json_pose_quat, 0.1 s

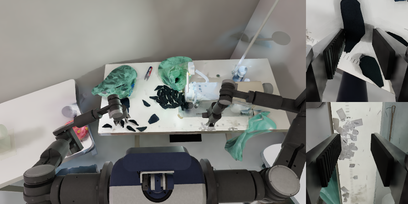R 379 -309 91, 10 -1 -99, 99 -1 10, 35. L 406 195 18, 0 0 -100, 50 -87 0, 33. Camera -44 3 1221, 44 0 -90, -2 -100 -2
{"right": {"position": [0.379, -0.309, 0.091], "rotation": [0.039, 0.712, 0.701, 0.034], "gripper": 0.035}, "left": {"position": [0.406, 0.195, 0.018], "rotation": [0.001, 0.966, 0.257, 0.000], "gripper": 0.033}}

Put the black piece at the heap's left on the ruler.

{"right": {"gripper": 0.037}, "left": {"position": [0.404, 0.195, 0.027], "rotation": [0.000, 0.966, 0.258, -0.001], "gripper": 0.037}}
